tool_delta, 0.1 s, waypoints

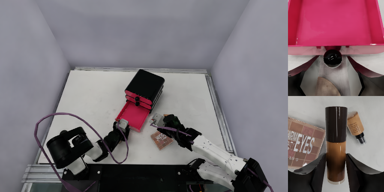R 168 839 335, -24 75 61, 52 -43 74, 32. L -88 901 352, 42 34 84, 89 0 -45, 48. Camera 938, 2 84 55, 100 -3 0

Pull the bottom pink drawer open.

R508505494497502500468 L498499501501500500503
